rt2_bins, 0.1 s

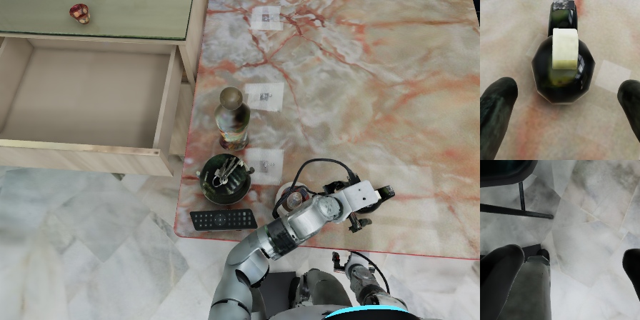R 168 -212 115, 44 -14 -89, -22 -97 5, 78. L 273 -170 386, 21 -74 -64, -96 -28 1, 77. Camera 102 111 1132, 37 0 -93, -5 -100 -2

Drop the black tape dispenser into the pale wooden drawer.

0 128 128 128 128 128 128 0 129 125 126 128 128 128 2
